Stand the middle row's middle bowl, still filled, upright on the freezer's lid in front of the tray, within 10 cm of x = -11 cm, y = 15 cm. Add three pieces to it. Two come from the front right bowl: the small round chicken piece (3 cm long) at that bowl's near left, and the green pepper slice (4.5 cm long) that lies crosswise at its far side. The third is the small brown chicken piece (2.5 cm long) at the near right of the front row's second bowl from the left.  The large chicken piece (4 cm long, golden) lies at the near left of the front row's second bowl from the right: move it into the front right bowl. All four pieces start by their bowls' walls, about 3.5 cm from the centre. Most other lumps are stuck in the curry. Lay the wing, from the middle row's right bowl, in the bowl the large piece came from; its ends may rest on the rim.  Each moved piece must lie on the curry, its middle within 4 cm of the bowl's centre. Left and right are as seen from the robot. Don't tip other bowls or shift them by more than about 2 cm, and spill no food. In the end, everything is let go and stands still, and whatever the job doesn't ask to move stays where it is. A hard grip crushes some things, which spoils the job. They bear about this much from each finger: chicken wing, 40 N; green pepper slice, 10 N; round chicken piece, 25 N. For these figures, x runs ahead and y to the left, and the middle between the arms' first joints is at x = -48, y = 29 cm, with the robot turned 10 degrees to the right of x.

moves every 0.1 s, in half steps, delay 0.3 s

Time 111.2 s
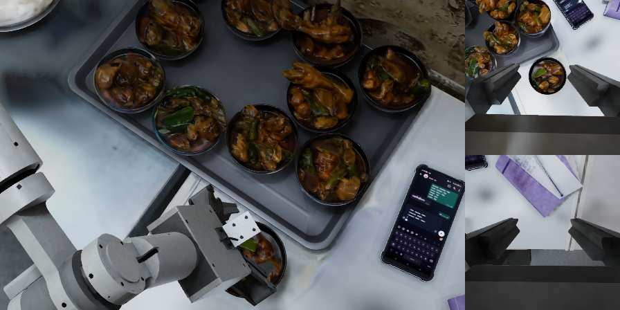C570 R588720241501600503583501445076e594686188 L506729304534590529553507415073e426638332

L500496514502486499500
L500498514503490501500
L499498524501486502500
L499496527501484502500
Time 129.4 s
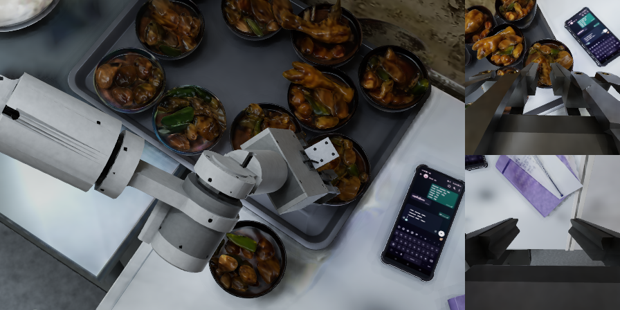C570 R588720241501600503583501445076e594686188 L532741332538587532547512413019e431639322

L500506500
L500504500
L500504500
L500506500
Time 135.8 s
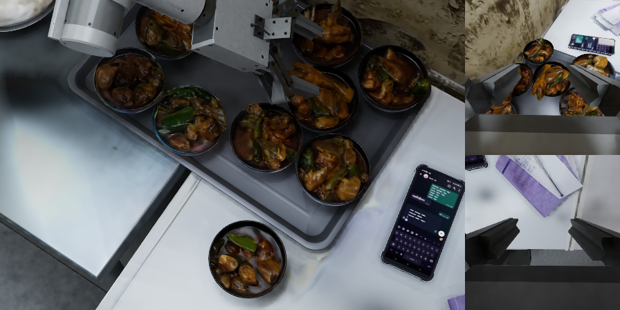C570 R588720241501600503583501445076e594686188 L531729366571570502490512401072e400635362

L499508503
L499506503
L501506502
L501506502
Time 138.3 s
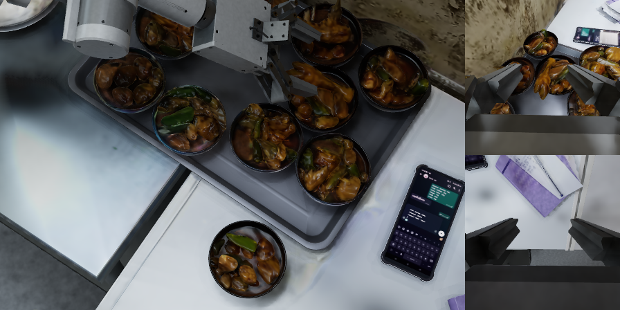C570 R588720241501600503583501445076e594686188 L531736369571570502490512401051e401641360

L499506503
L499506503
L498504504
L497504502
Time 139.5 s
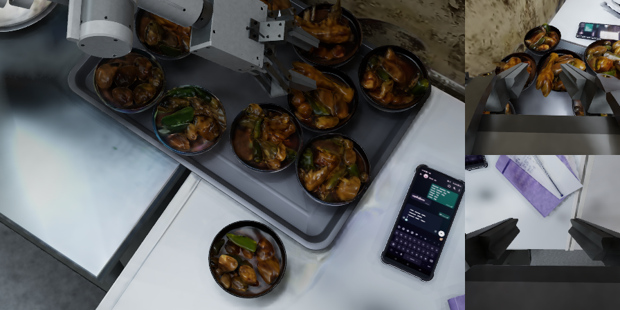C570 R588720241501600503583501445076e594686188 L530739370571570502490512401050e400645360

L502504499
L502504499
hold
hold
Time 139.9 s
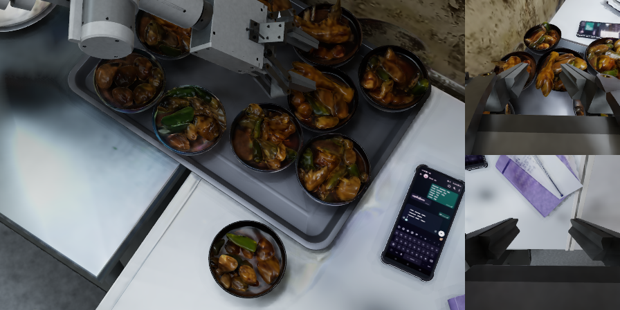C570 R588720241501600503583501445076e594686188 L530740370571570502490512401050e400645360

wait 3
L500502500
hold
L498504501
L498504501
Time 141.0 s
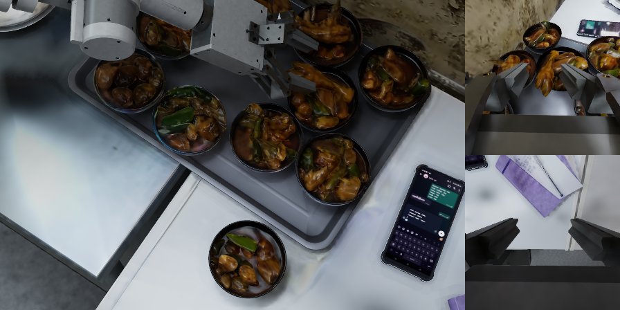C570 R588720241501600503583501445076e594686188 L530741370571570502490512401050e400646359

hold
L500504500
L500504500
hold
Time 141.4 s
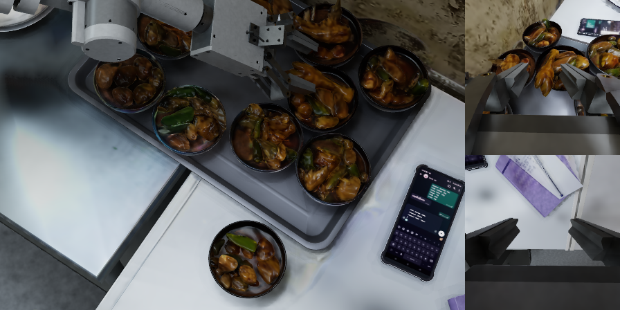C570 R588720241501600503583501445076e594686188 L530742370571570502490512401050e400647359

L500504500
L500506500
L500504500
L500504500
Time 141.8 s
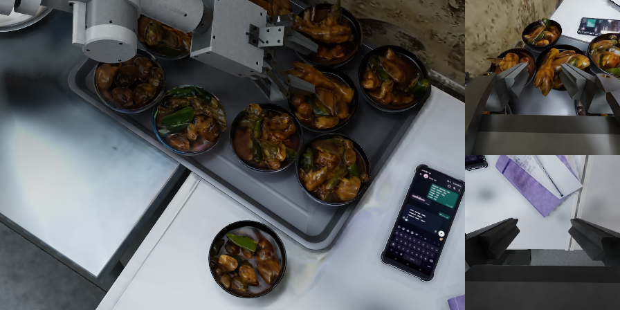C570 R588720241501600503583501445076e594686188 L530742370571570502490512401050e400648359

L500506500
hold
L500502500
L501504502
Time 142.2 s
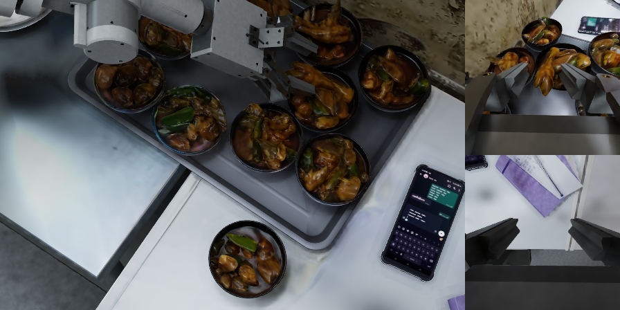C570 R588720241501600503583501445076e594686188 L530743370571570502490512401050e400648358

L500504500
hold
hold
hold
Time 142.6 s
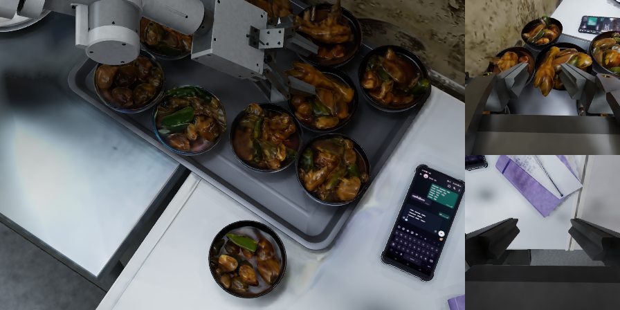C570 R588720241501600503583501445076e594686188 L531744370571570502490512401050e401649358

hold
L500500500500500500481
L500500500500500500481
L500500500500500500487
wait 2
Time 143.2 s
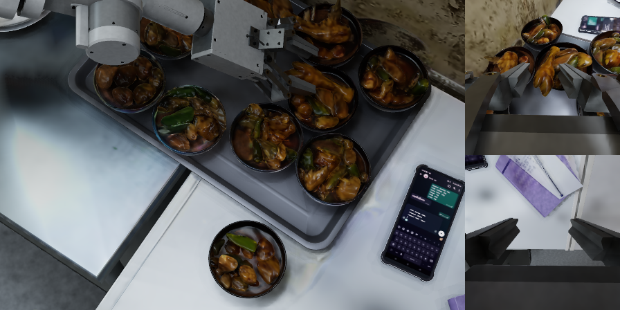C570 R588720241501600503583501445076e594686188 L531744370571570502490512401033e401649358

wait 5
L499492503
L501482504
L501480504
L501482502
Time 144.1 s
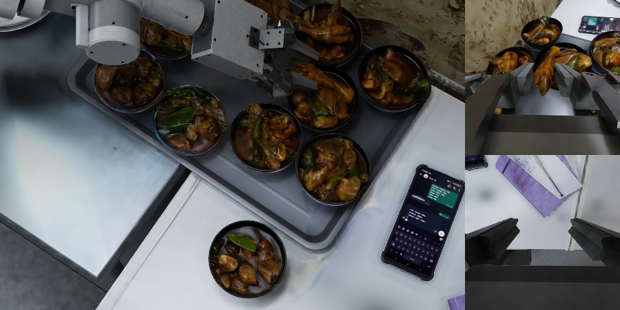C570 R588720241501600503583501445076e594686188 L530744370571570502490512401033e400649358

L500484500
L501484502
L501490502
hold
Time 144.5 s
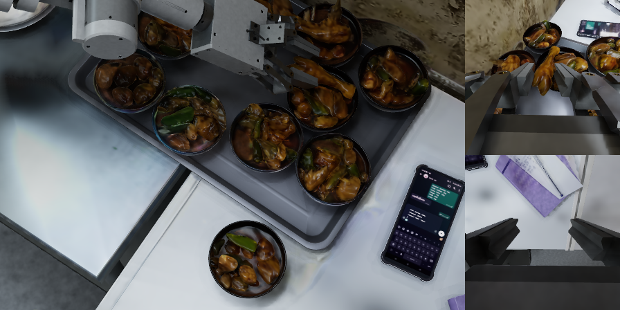C570 R588720241501600503583501445076e594686188 L530740370571570501491511401033e400647359

hold
hold
L500500500500500500495
L500500500500500500495
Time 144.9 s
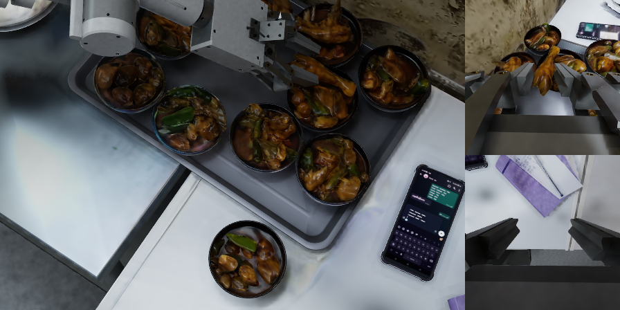C570 R588720241501600503583501445076e594686188 L530739370571570501490512401033e400645360

hold
L498500501500500500506
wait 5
L500484500
L500468500
L492456491
L485448481
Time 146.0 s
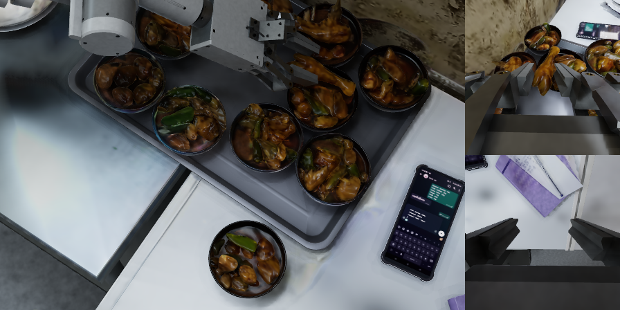C570 R588720241501600503583501445076e594686188 L530738370571570501491511401033e399643361

L482466481502496499500
L480490484503490498500
L481498486506492498500e462542516
L478502486504492499500
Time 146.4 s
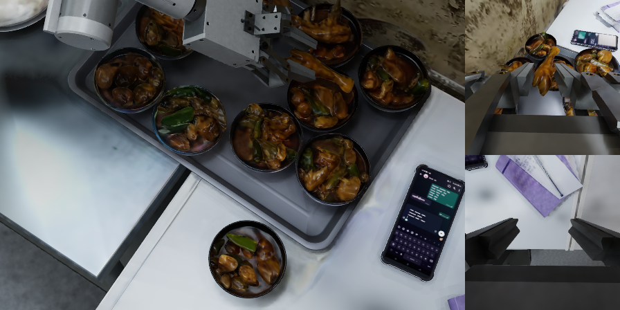C570 R588720241501600503583501445076e594686188 L528728368571570503495510401033e396638364

L481504486501492502500
L482502483501494502500
L481502482500492500500
L481500482502492499500
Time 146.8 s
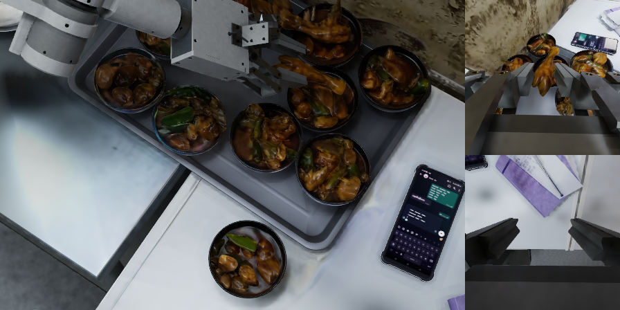C570 R588720241501600503583501445076e594686188 L523729364571570509501512401032e390642367

L479502480500492500500
L479500480500492500500
L481500482500492500500
L482502483501492502500
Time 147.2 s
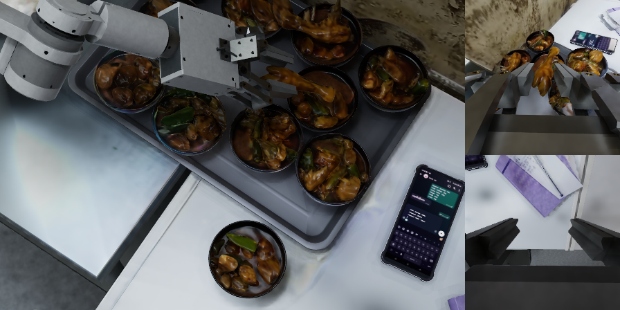C570 R588720241501600503583501445076e594686188 L519729360570570514508512401032e387647367

L482502483501492502500
L481500482500490500500e496528493
L481502479500488500500e498532489
L482504481500488500500
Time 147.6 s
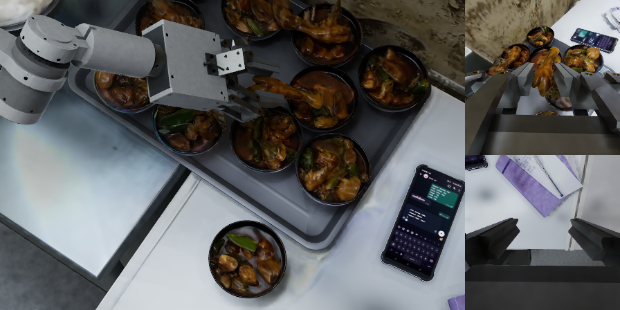C570 R588720241501600503583501445076e594686188 L515729356569570519514512402032e386651367

L485502481500490500500
L488502486500494500500
L491506489
L490510492
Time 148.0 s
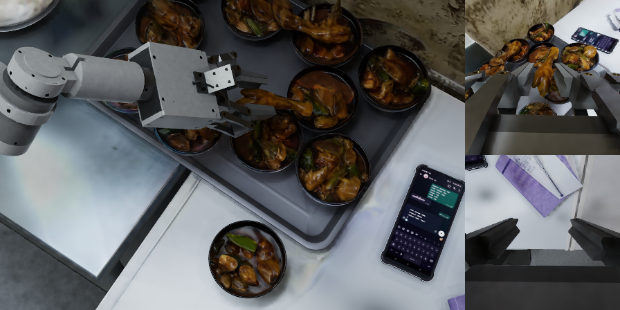C570 R588720241501600503583501445076e594686188 L511729352567570525523512403032e386655365

L490512492500498500500
L493510493
L493510493
L493508493
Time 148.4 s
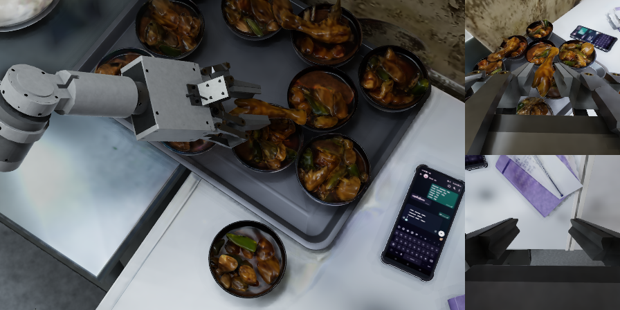C570 R588720241501600503583501445076e594686188 L509730350567570526524512404032e385657364

L494508494
L494508494
L495506496
L497506499
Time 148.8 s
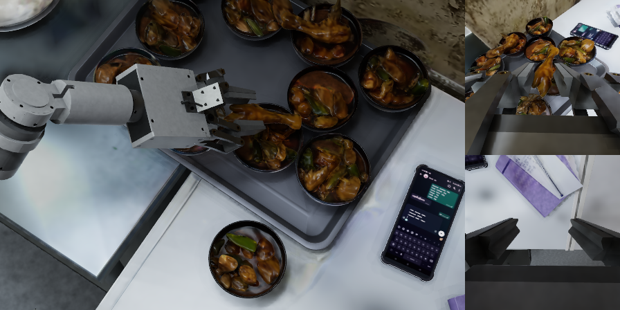C570 R588720241501600503583501445076e594686188 L508732349567570526525512404032e385659364

L499508498
L499508498
L500506500
L500504500
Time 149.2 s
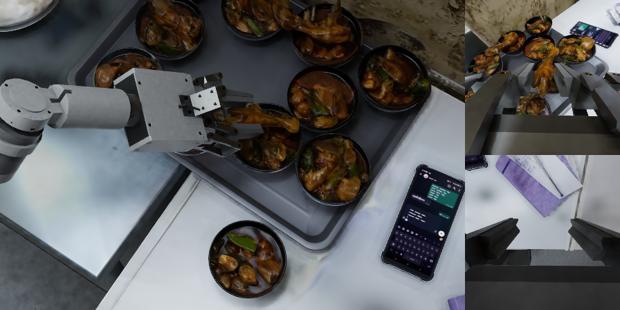C570 R588720241501600503583501445076e594686188 L508733348567570526525512404032e384660364

L500504500
L500506500
L500506500
L501506497
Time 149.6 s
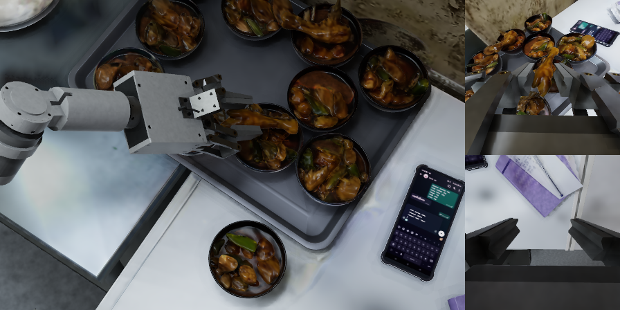C570 R588720241501600503583501445076e594686188 L507734348567570526525512404032e384661363

L502504499
L500504500
L500504500
L500506500
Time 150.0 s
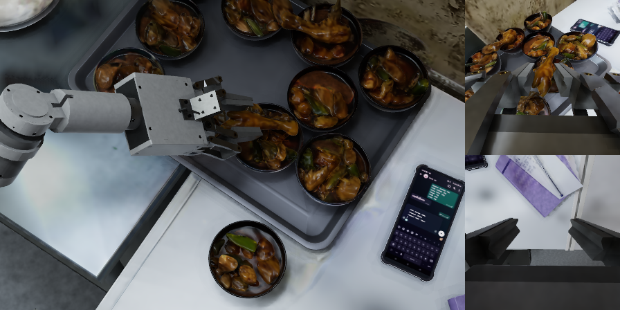C570 R588720241501600503583501445076e594686188 L508735348567570526525512404032e384661363

L500506500
L500504500
hold
hold
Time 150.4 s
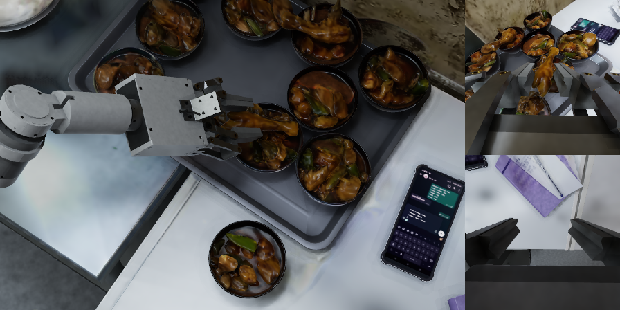C570 R588720241501600503583501445076e594686188 L508736348567570526525512404032e384662363

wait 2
L499502498500498500500
L499504498
L500506500
L501504502
L500504500
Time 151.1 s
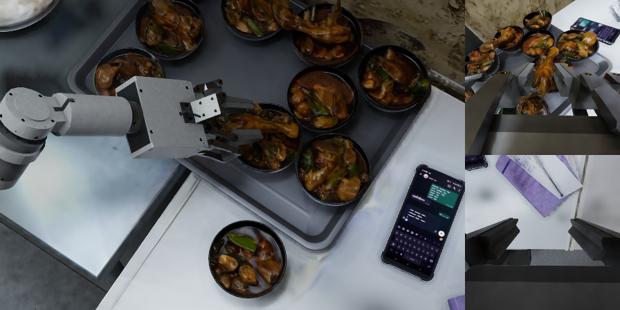C570 R588720241501600503583501445076e594686188 L508737348567570526525512404032e384662362

L500504500
L500504500
L500504500
L500504500
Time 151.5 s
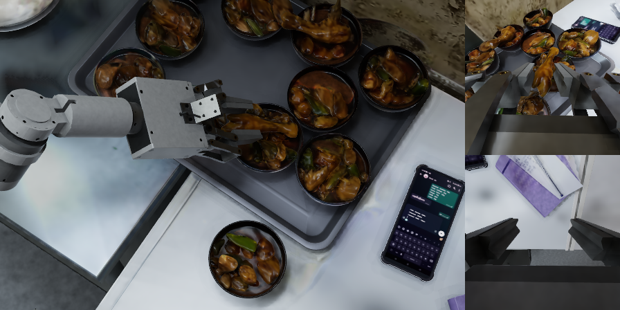C570 R588720241501600503583501445076e594686188 L508738348567570526525512404032e384663362

L499506498
L500506500
L500504500
L500504500
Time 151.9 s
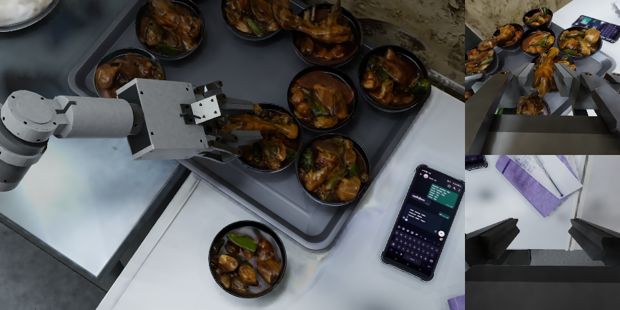C570 R588720241501600503583501445076e594686188 L508739348567570526525512404032e384663362

L500504500
L499504498
L500504500
L500506500
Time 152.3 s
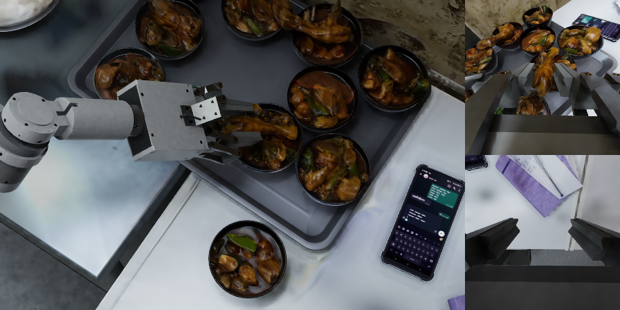C570 R588720241501600503583501445076e594686188 L508740348567570526525512404032e384664362

L500504500
L500500500
L500500500
hold
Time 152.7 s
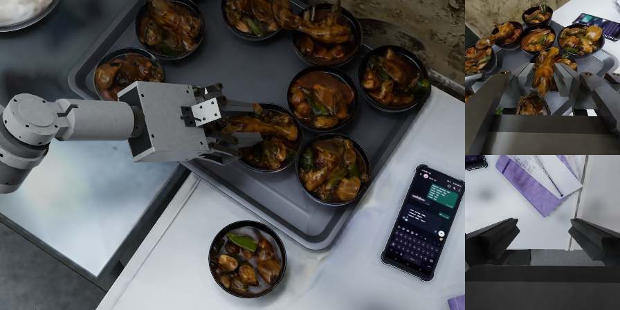C570 R588720241501600503583501445076e594686188 L508740348567570526525512404032e384664361

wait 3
L500500500500500500514
L500500500500500500509
L500500500500500500506
hold
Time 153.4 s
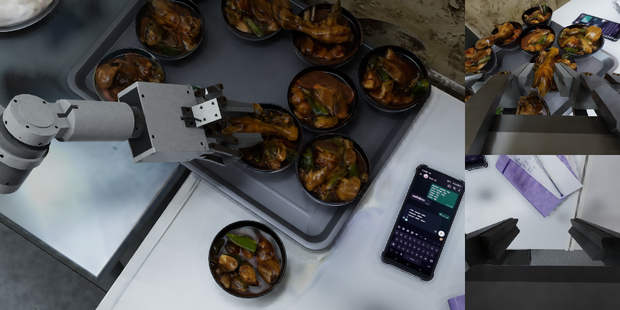C570 R588720241501600503583501445076e594686188 L508740348567570526525512404034e384664361

hold
hold
hold
hold
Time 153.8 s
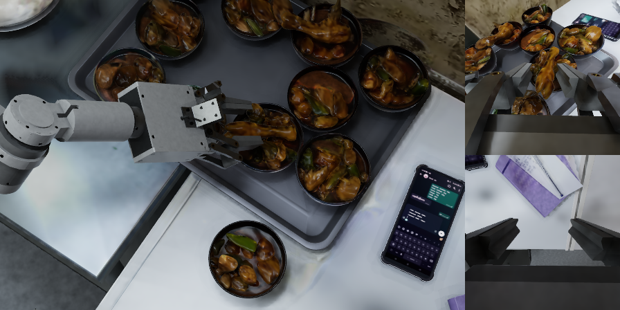C570 R588720241501600503583501445076e594686188 L508740348567570526525512404040e384663362

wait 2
L496474501
L492444503
L487428502500500500534
L483420499502500499534
L464440500498494504525
L448458501492490510508
L456474503492490510500
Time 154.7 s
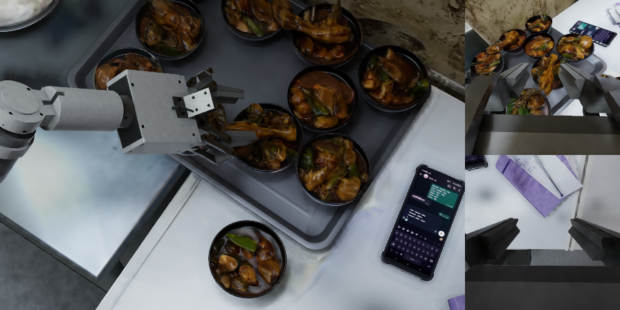C570 R588720241501600503583501445076e594686188 L504728347566570526525512404066e383658365

L471486503493492507500e494500502
L474490501493492507500e496506501
L474492501493492507500
L474492501494492506500
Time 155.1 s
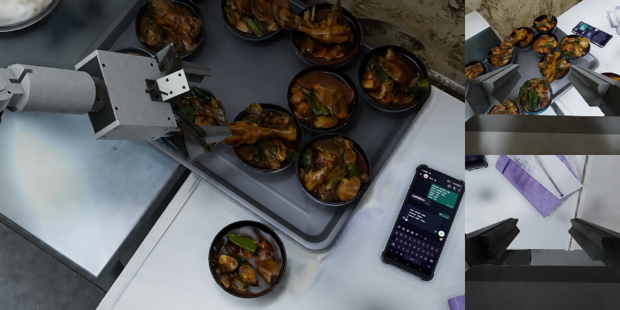C570 R588720241501600503583501445076e594686188 L496720349560575527531509405073e382652368

L483494499496494505500
L482494502496496505500
L477492501496494505500
L474490501494492506500
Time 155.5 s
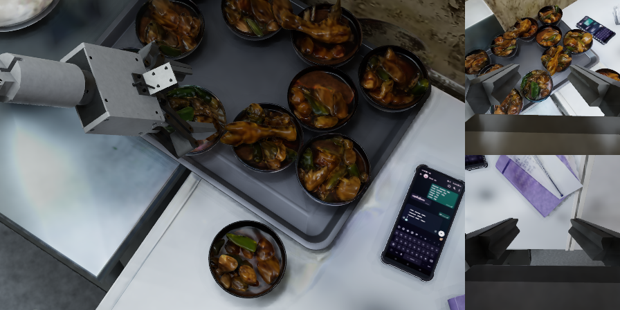C570 R588720241501600503583501445076e594686188 L490720348554580527536507407073e381652368

L474490501494494506500e496506501
L475492502496494505500e493510500
L474492501494494506500
L478494500496494505500
